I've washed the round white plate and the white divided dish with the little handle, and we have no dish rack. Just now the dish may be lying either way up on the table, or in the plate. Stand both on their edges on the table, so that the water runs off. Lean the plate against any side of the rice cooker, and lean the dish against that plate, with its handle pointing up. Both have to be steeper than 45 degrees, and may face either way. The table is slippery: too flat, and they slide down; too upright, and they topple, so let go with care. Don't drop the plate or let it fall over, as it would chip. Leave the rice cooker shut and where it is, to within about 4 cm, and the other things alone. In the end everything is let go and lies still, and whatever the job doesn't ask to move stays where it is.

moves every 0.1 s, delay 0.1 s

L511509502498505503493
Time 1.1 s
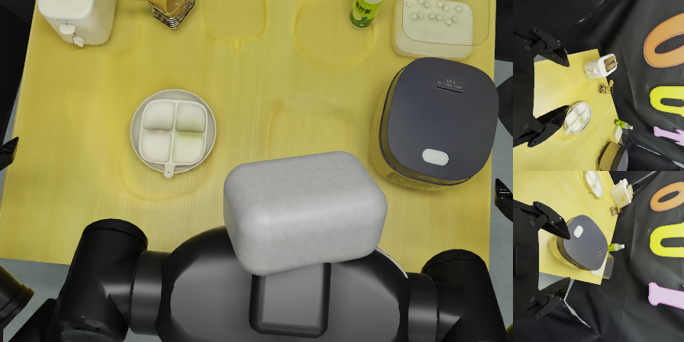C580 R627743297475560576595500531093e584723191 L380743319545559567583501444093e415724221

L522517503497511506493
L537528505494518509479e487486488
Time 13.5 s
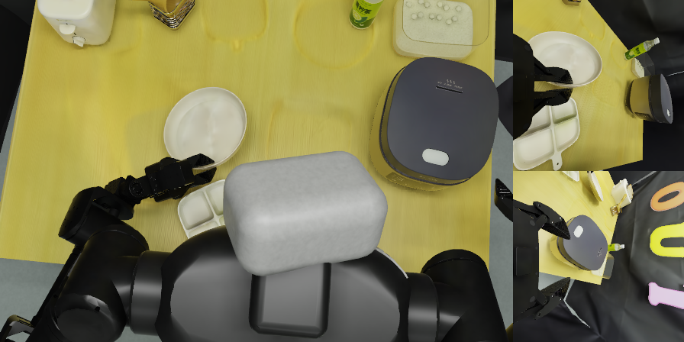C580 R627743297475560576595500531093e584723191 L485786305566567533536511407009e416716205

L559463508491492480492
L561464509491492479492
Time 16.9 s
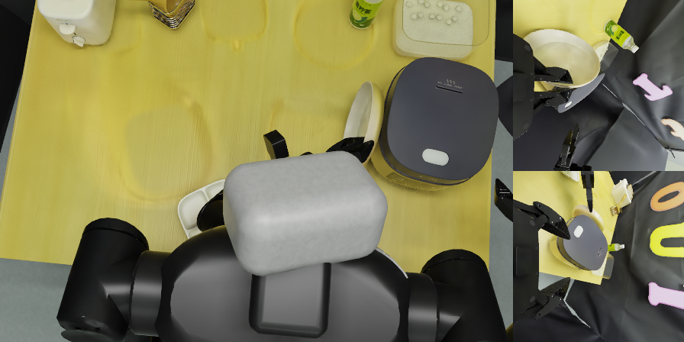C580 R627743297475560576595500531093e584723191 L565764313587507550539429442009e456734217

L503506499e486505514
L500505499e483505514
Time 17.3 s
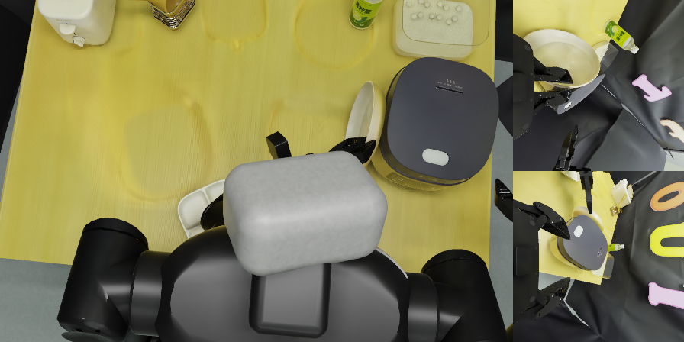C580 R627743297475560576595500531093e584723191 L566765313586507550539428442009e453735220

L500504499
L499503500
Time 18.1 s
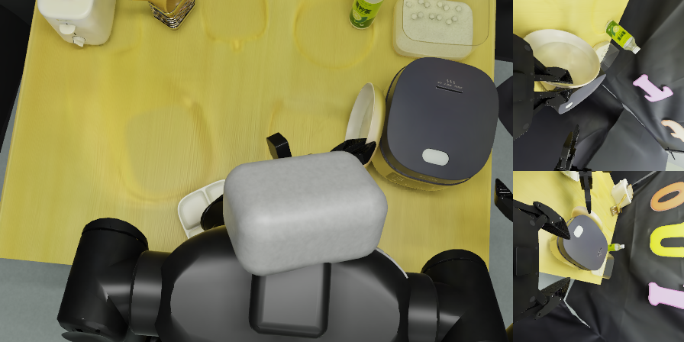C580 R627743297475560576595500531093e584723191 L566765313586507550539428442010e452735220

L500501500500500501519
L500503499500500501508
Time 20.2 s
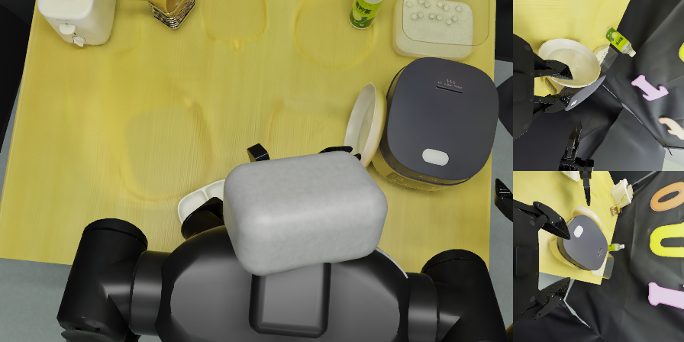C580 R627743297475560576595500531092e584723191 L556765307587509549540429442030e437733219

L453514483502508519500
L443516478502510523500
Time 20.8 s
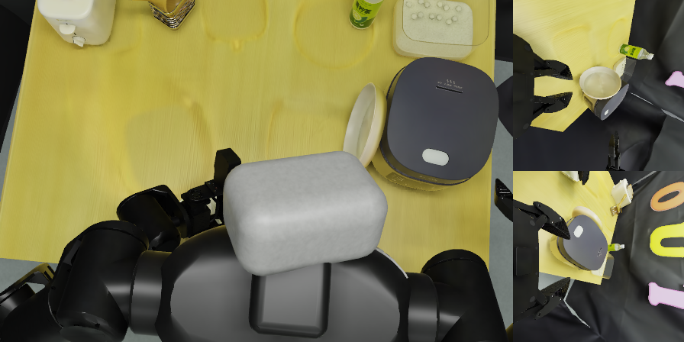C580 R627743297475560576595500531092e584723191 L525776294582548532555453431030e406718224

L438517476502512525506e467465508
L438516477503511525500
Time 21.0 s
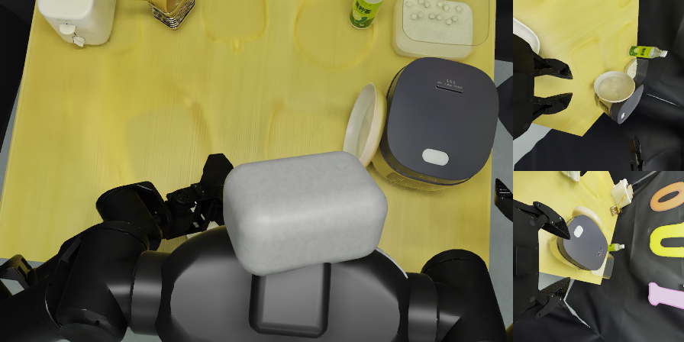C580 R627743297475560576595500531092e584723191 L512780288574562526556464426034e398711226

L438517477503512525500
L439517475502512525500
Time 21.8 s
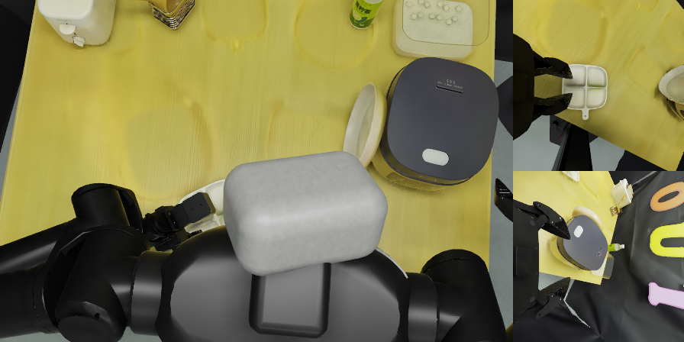C580 R627743297475560576595500531092e584723191 L468792271528595514544500410036e386693236

hold
hold
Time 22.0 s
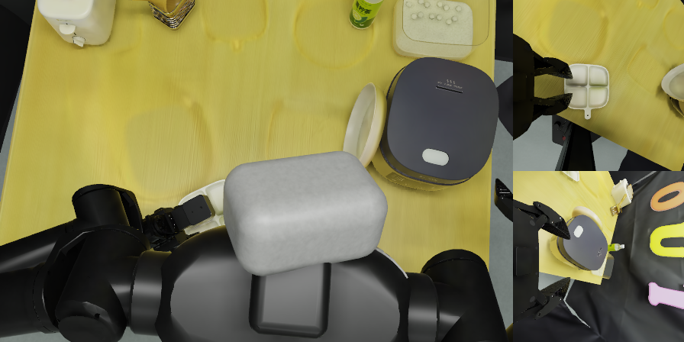C580 R627743297475560576595500531092e584723191 L468792270528595514543500410036e385693236

hold
hold
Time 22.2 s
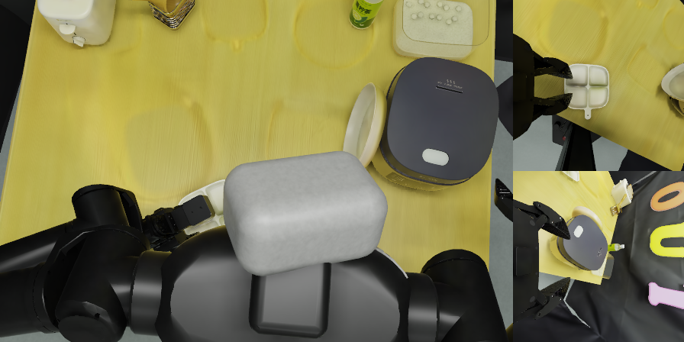C580 R627743297475560576595500531092e584723191 L468792270528595514543500410036e385693236

L501508499
L502515499
L504522498
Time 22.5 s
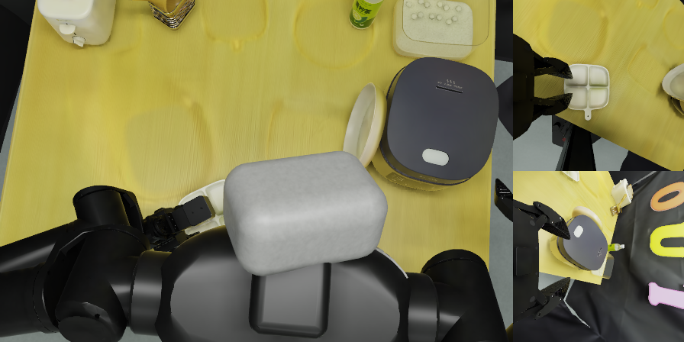C580 R627743297475560576595500531092e584723191 L468795270528595514543501410036e386695236

L505526498
L505526498
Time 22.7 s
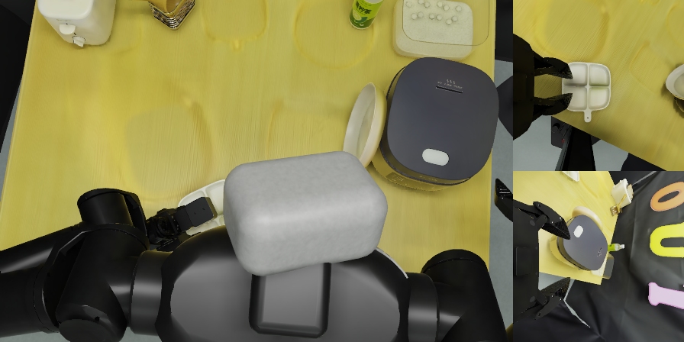C580 R627743297475560576595500531092e584723191 L469800271528595514543501410036e388697235

L505524498499501500500
L504518499
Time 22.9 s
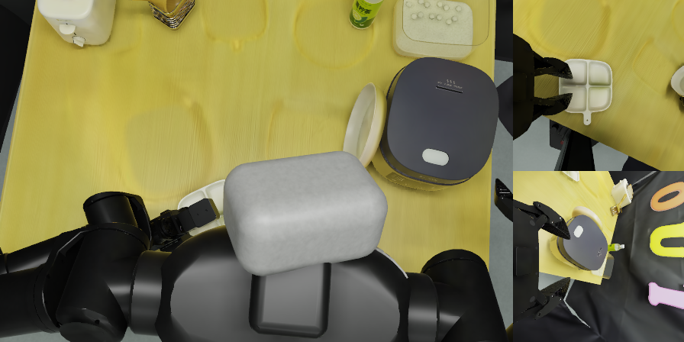C580 R627743297475560576595500531092e584723191 L469805270528595514542501409036e389700235

L504514500
L504510501
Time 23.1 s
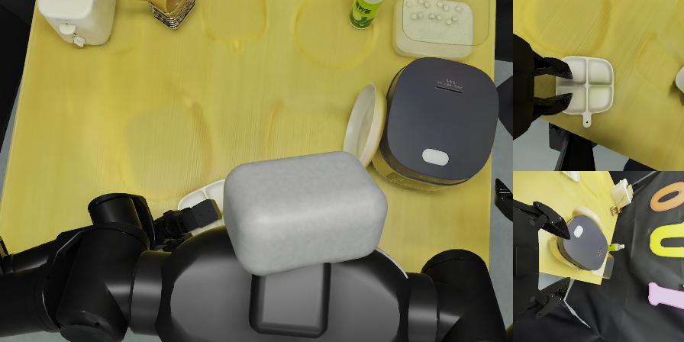C580 R627743297475560576595500531092e584723191 L470807270528595514542501409036e390702235

L503508501
L502504500500500500464
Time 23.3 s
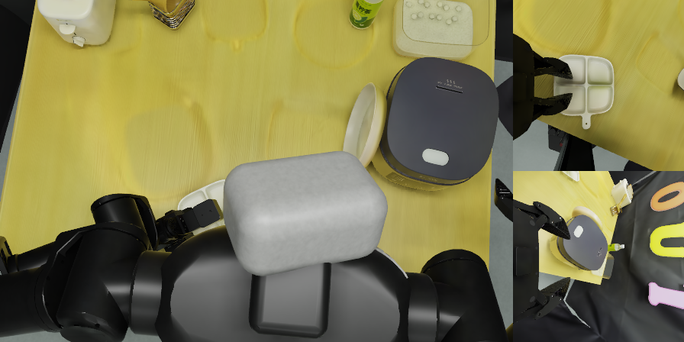C580 R627743297475560576595500531092e584723191 L470809270528595514542501409036e391703235

L501502500500500500464
L501501500500500500473
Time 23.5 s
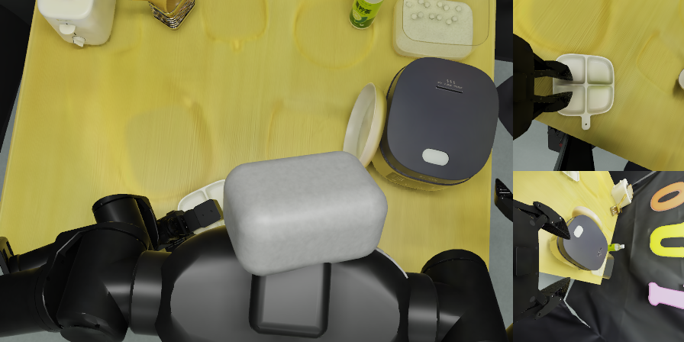C580 R627743297475560576595500531092e584723191 L471810270528595513542501409018e391704235

L501500501500500500492
hold
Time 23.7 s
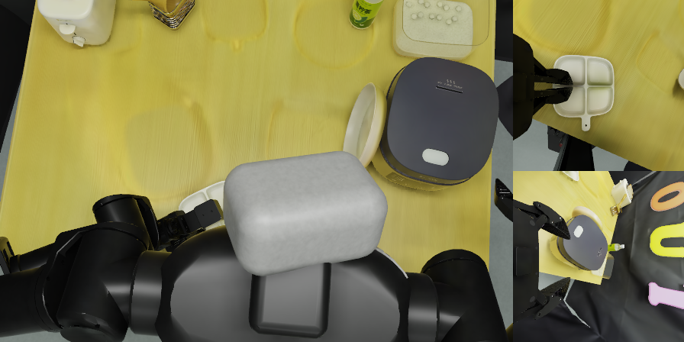C580 R627743297475560576595500531092e584723191 L471810270528595514542501409004e391704235

hold
hold
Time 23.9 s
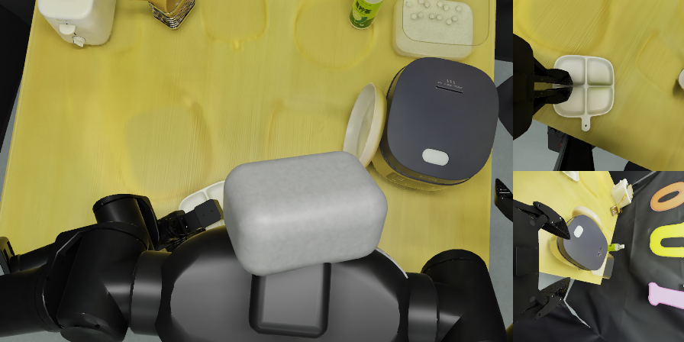C580 R627743297475560576595500531092e584723191 L471810271528595514542501409004e391704235

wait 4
L504493502498498498498
L508486505497497496498
L520477517494493492498
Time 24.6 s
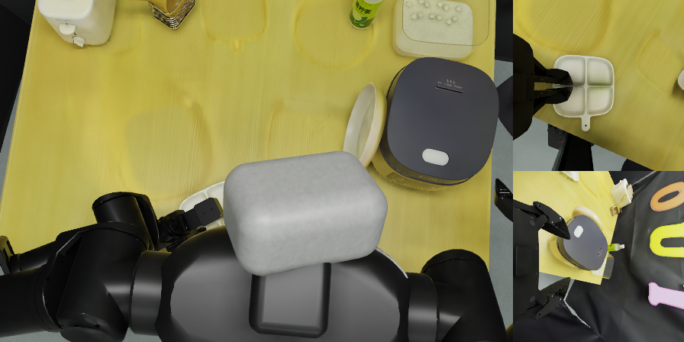C580 R627743297475560576595500531092e584723191 L472808270529595512543498410004e392704235

L530473523491489488498
L540471537490486484498
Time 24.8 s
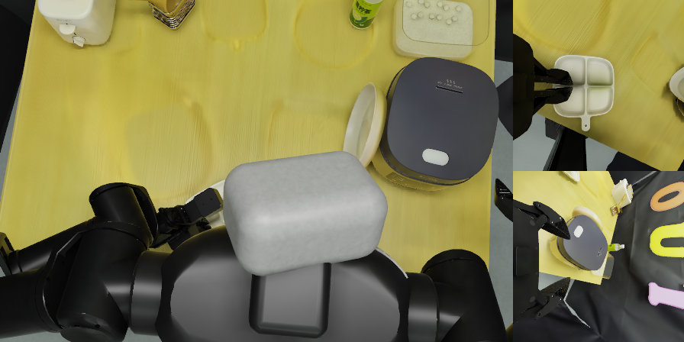C580 R627743297475560576595500531092e584723191 L479802273537593506549485414004e394707235

L544474540488484482498
L545478544488482482498
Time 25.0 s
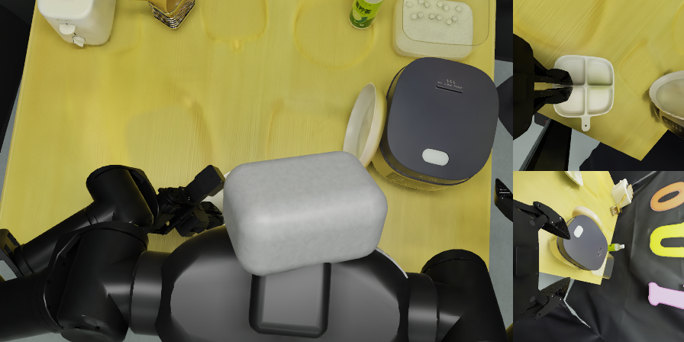C580 R627743297475560576595500531092e584723191 L485798277546589502554474420004e397711235

L546480542487482482498
L547482541486483481498
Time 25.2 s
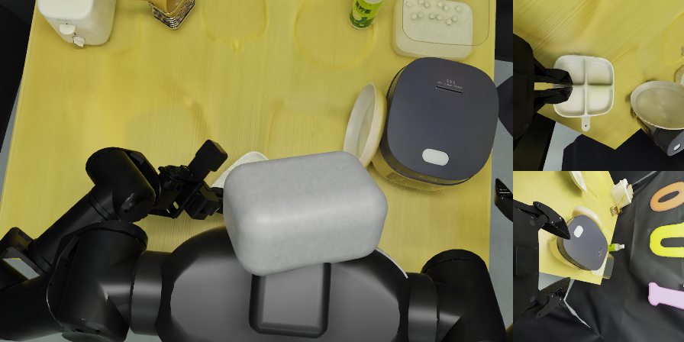C580 R627743297475560576595500531092e584723191 L497793286560580499559455433004e406720236

L548484541486483481498
L548487539485482481498
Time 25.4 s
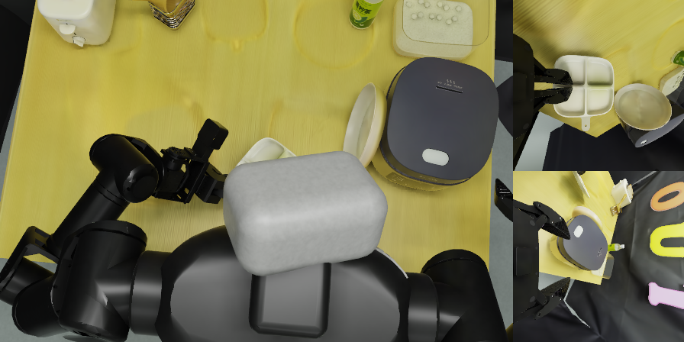C580 R627743297475560576595500531092e584723191 L505790292568573499559444442004e413726237

L550489537485482481498
L550493536484482481498e540517512
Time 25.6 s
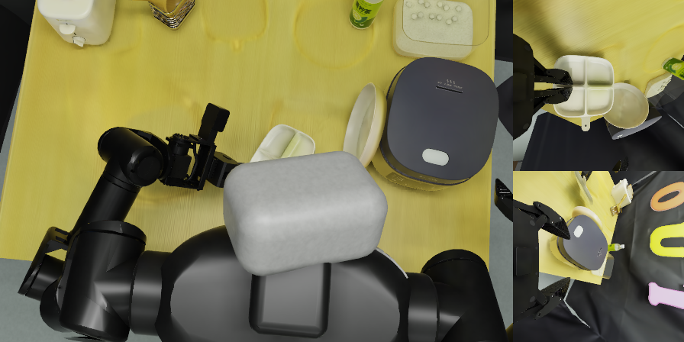C580 R627743297475560576595500531092e584723191 L515788299578563500557430456004e422731240

L551495534484482480498e536513513
L549503530485485483498
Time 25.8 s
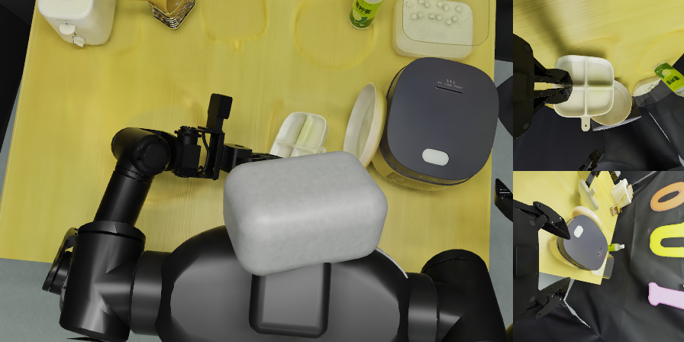C580 R627743297475560576595500531092e584723191 L525786307586551505550419471004e431735242

L551506526486487484498
L543507522491491489498
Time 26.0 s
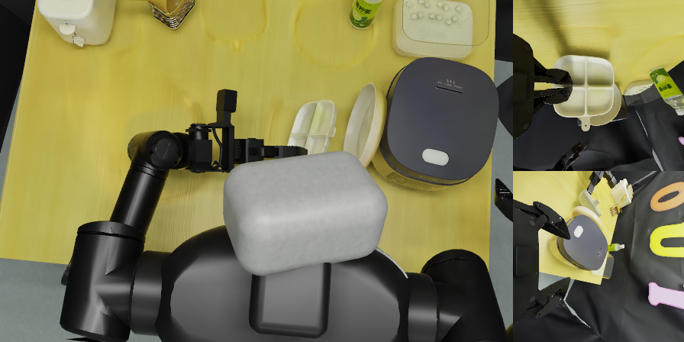C580 R627743297475560576595500531092e584723191 L535787313591541509542411485004e438737244

L533510516495495494498e516501518
L517505509498498498498e503500513
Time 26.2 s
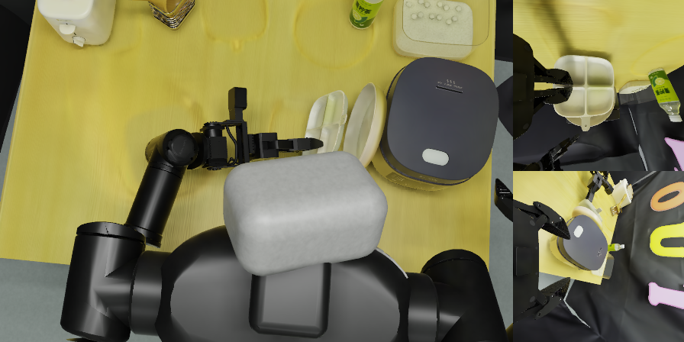C580 R627743297475560576595500531092e584723191 L543788317593535513536407492004e444738247

L505503500
L499502500
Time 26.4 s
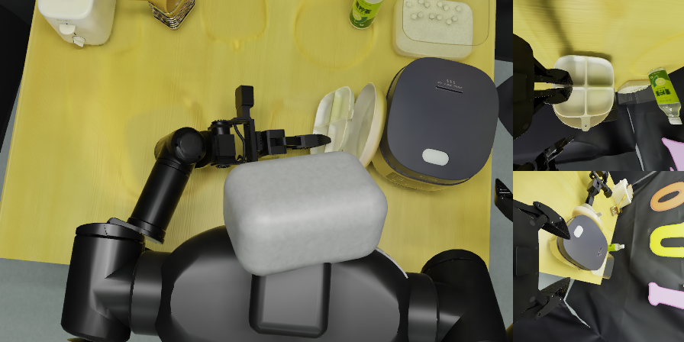C580 R627743297475560576595500531092e584723191 L546789318593534513535407493004e445738249

hold
hold
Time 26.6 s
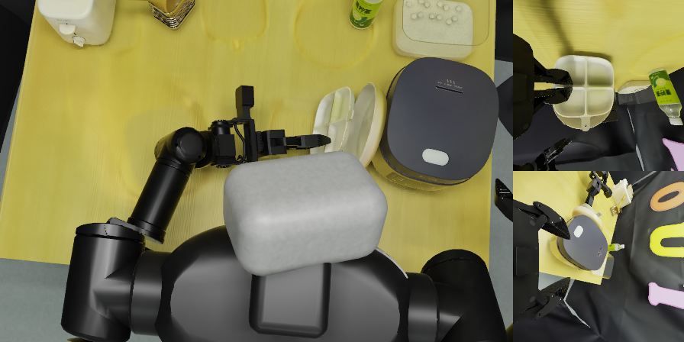C580 R627743297475560576595500531092e584723191 L546790318593535513536407493004e445738250

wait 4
L506502499
L513504497
L522505494
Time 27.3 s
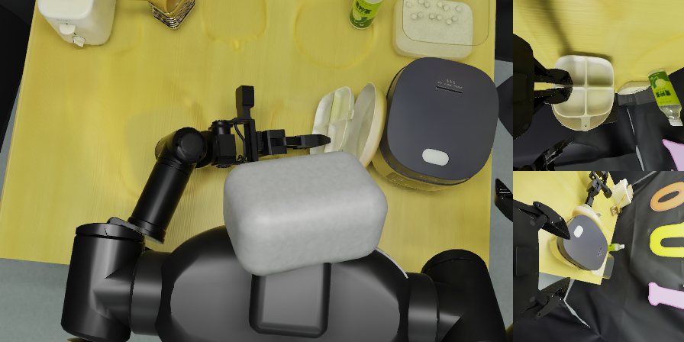C580 R627743297475560576595500531092e584723191 L548791318593535513536407493004e446738250

L527506493500501499498e505500509
L524505494e501499511
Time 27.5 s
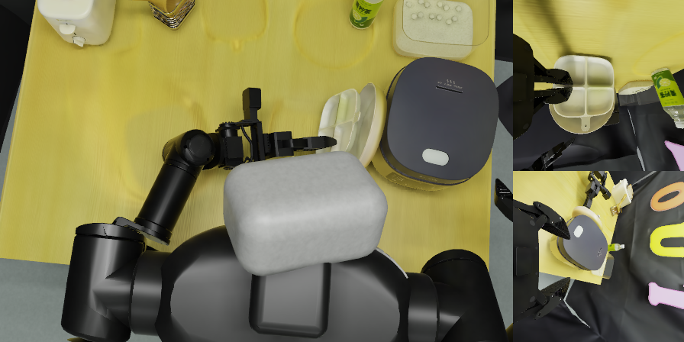C580 R627743297475560576595500531092e584723191 L553791318593534514535407493004e447738251

L517509493
L509507495
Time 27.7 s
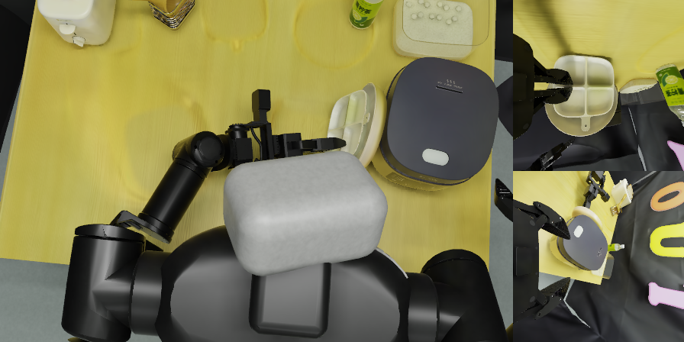C580 R627743297475560576595500531092e584723191 L556793317593535513536407493004e448738252

L506503497
L503501499e495499506
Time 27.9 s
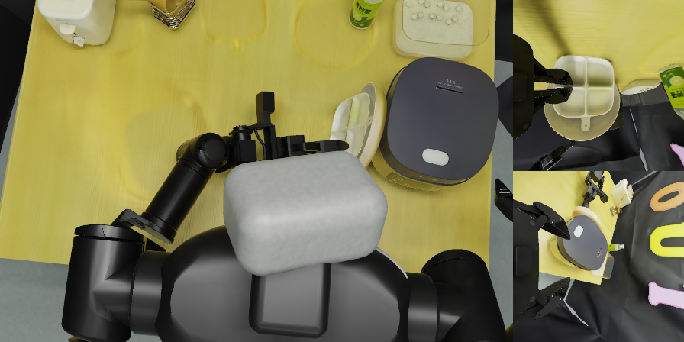C580 R627743297475560576595500531092e584723191 L557794316593535512536407493004e448738253

Le494499506
L499503498
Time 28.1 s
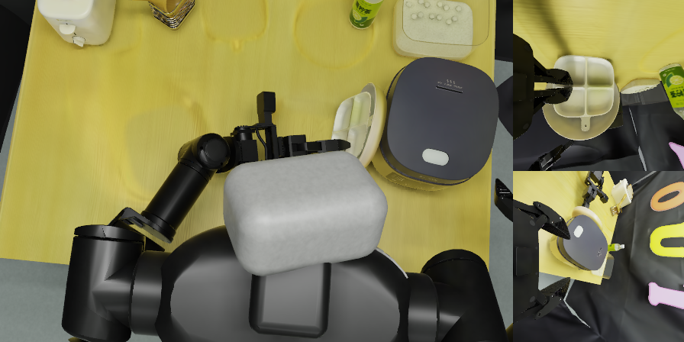C580 R627743297475560576595500531092e584723191 L558794316593534513535407493004e447738254

hold
hold
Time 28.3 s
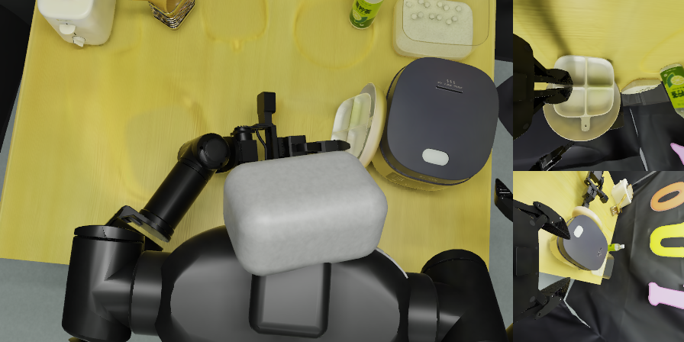C580 R627743297475560576595500531092e584723191 L558794316593534512535407493004e447737254

hold
L500501500500500500526
L500501500500500500526
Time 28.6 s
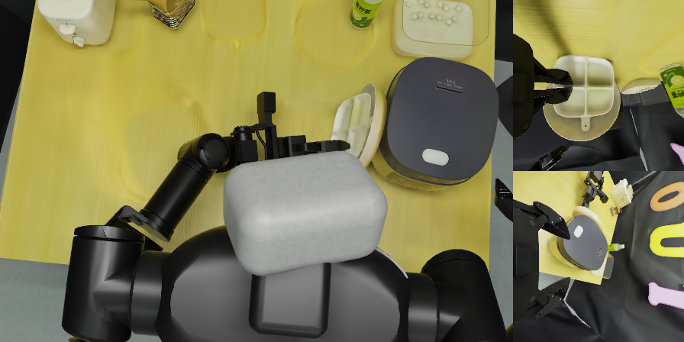C580 R627743297475560576595500531092e584723191 L558794316593534512535407493005e447737254

L500500500500500500521
L500500500501500500508
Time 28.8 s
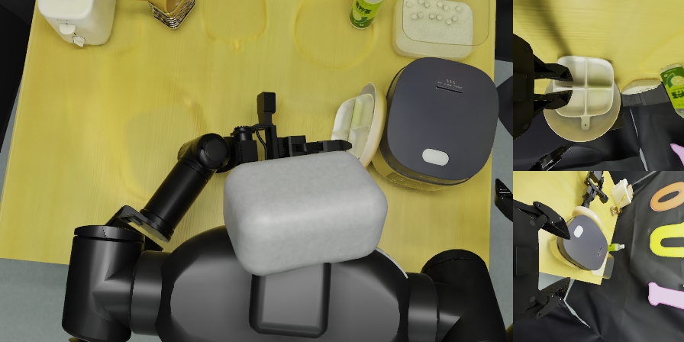C580 R627743297475560576595500531092e584723191 L558794316593534512535407493026e447737254

hold
hold
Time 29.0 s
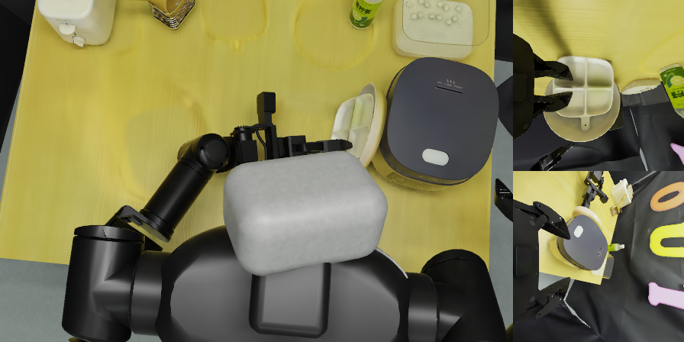C580 R627743297475560576595500531092e584723191 L558794316593534513536407492027e447737254

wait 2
L495498499
L489496499
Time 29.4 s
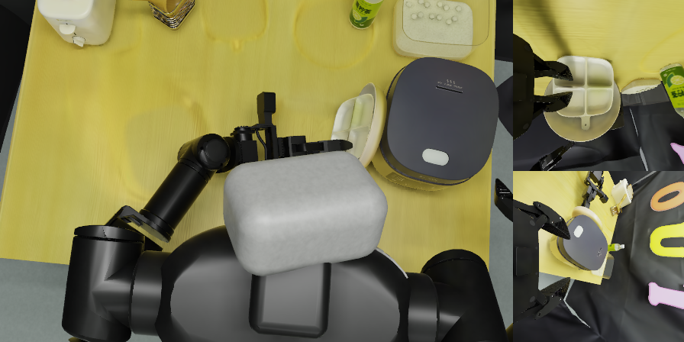C580 R627743297475560576595500531092e584723191 L557794316593534512535407492027e446737253

L479493499
L472491498e473496496
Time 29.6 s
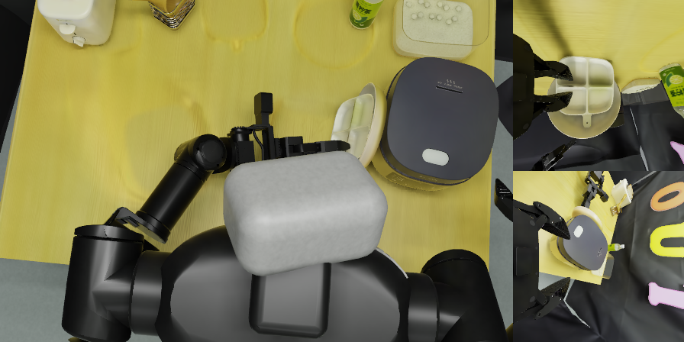C580 R627743297475560576595500531092e584723191 L555793315593534512535407492027e444737253

L465490498e467494495
L461490496
